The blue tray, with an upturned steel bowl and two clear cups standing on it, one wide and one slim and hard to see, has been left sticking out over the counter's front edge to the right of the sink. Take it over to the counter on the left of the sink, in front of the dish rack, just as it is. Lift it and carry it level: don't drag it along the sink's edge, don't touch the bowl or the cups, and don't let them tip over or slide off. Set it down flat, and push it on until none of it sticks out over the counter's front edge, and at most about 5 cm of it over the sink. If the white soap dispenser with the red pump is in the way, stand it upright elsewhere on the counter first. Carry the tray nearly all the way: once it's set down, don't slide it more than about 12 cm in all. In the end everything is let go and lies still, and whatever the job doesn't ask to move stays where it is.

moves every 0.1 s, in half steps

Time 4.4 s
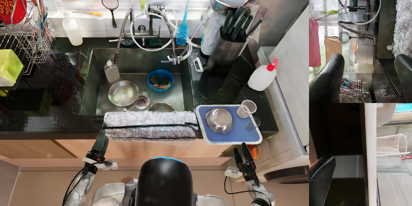C561 R598709313482501598501400501078e582681245 L460682317529500596500600500052e447672225

hold
hold
hold
R500500504500498498469
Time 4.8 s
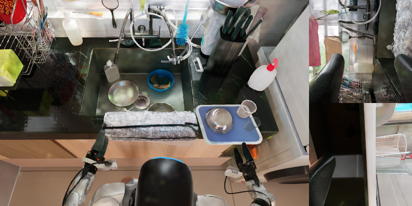C561 R598709313482501598501400501078e582681244 L459682317529500596500600500052e447672225

R499500508500498498469
R496502517500498500481
R490506523
R489506531498496500500
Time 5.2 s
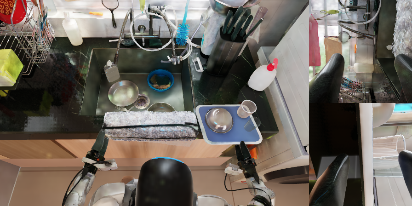C561 R598708316481500598500400500048e583681247 L459682317529500596500600500052e447672225

R489508529
R489510525
R492510515
R491508513
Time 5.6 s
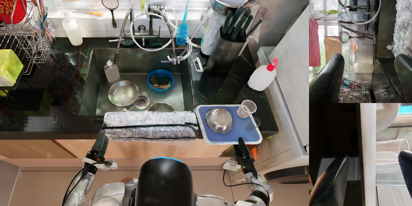C561 R597709320480500598500400500048e583682250 L459682317529500596500600500052e447672225

R492506515498496500500
R490506519
R490506517
R490504515
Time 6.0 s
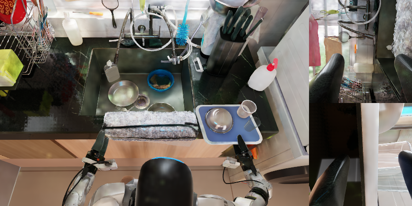C561 R597709323479501598500400501048e583682253 L459682317529500596500600500052e447672225

R489504513
R491506509
R494504505
R494504505
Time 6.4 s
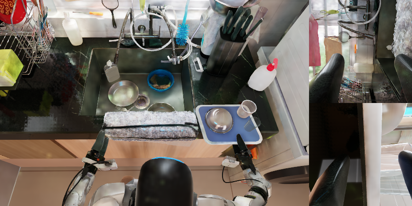C561 R596709324479502598500400502048e583682254 L459682317529500596500600500052e447672225

R492502505
R494502505
R494500503
R496500500
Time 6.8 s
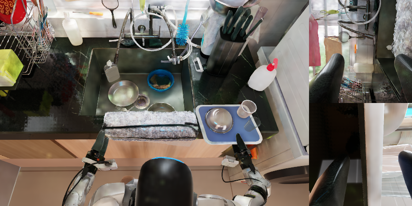C561 R596709324479501598500400501048e582682254 L459682317529500596500600500052e447672225

hold
hold
hold
hold
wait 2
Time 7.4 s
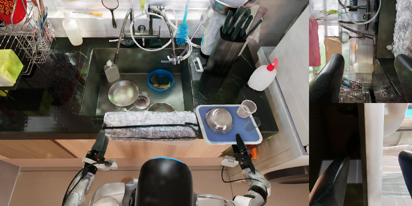C561 R595709324478501598500400502048e582682254 L459682317529500596500600500052e447672225

hold
R500500500500498500460
R500500500500498500460
R500500500500498500467
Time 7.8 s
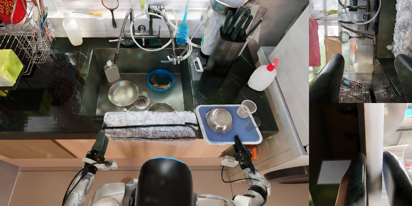C561 R595709324478501598501400501013e582682254 L459682317529500596500600500052e447672225

R500500500500500500486
R500500500498500500489
R500500500500500500489
R500498500500500500489
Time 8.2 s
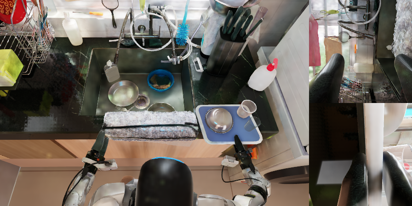C561 R595709324478501598501400501012e582682254 L459682317529500596500600500052e447672225

R500496500
R500490500
R500484500502500500490
R498466500
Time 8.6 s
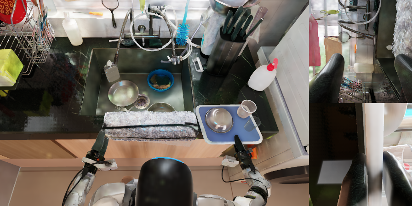C561 R595709324478502598500400502012e583682253 L459682317529500596500600500052e447672225

R496450502
R495426507508500501490
R495410511512500501490
R495398513516500502490
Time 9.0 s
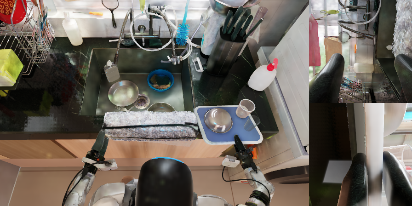C561 R594705323477509597500400509012e583682247 L459682317529500596500600500052e447672225

R498384516520502502490
R502408514521502504490
R505436510517502504490
R507458507514502502490
